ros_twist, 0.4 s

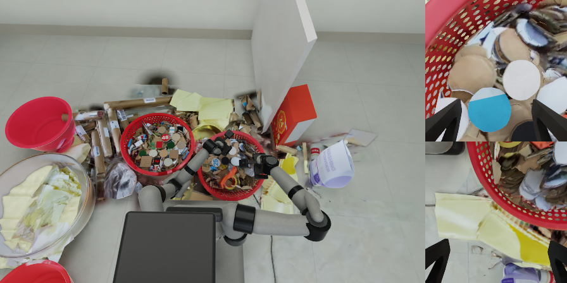R 295 -303 408, 1 0 -100, 100 1 1, 89. L 497 -148 289, 42 -41 -81, -69 -72 0, 62. Camera -131 -49 1504, 48 -1 -88, 0 -100 2

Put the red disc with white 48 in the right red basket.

right_twist: {linear: {x: 0.000, y: 0.000, z: 0.000}, angular: {x: 0.00, y: 0.00, z: 0.00}}
right_gripper: {position: 0.089}
left_twist: {linear: {x: -0.001, y: 0.106, z: 0.011}, angular: {x: -0.02, y: -0.04, z: 0.20}}
left_gripper: {position: 0.062}
